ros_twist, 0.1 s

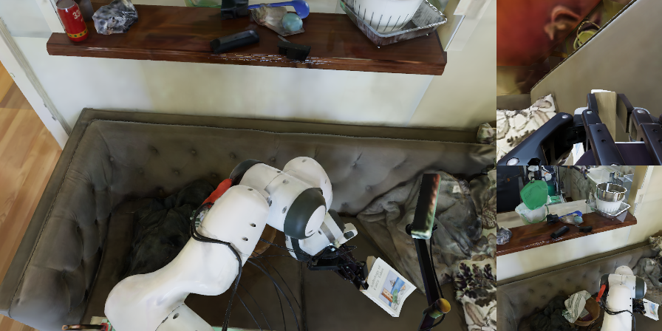R 271 -505 -453, -56 -62 -55, 19 55 -81, 25. Camera -116 -158 775, 56 4 -83, 8 -100 0

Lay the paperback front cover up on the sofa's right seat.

twist: {linear: {x: 0.003, y: 0.006, z: -0.057}, angular: {x: 0.00, y: 0.00, z: 0.00}}
gripper: {position: 0.000}
